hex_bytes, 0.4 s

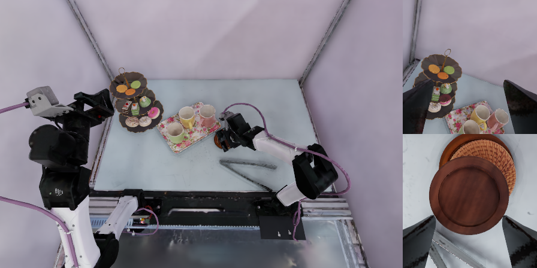R 118 877 468, -28 82 50, 87 0 49, 78. L -314 429 373, -15 -13 98, 93 -36 9, 84. Camera 951, -2 86 51, 100 2 0

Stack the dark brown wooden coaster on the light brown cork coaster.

7698A88C67B27F18482078008007FE7F67FD805001
